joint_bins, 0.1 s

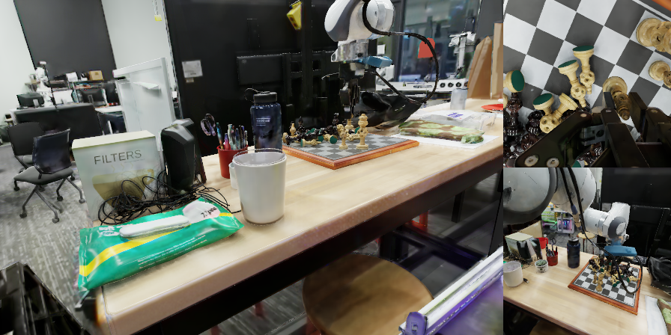R joints -10 7 -6 -116 3 124 -41, 557 -159 117, 0 1 -100, -38 92 1, 21. Camera -71 589 262, 82 -47 -31, -52 -85 -8

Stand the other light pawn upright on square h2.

128 128 128 128 128 128 128 0
